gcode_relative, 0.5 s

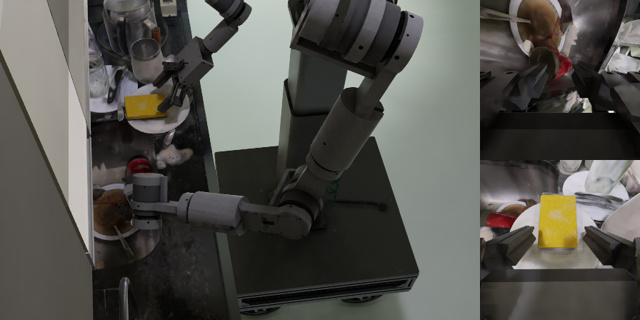R 458 -80 213, 67 3 -74, 10 -99 5, 74. L 528 198 172, 14 -69 -71, 33 -65 69, 38. Base. Camera 374 1047 1429, -7 -59 -81, -99 12 0

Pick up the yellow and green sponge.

T1 G91 G1 X0.6 Y0.2 Z-1.1 A0.0 B0.0 C0.0 S73.4
T2 G91 G1 X1.5 Y-1.7 Z-8.0 A-1.3 B0.8 C0.5 S40.4
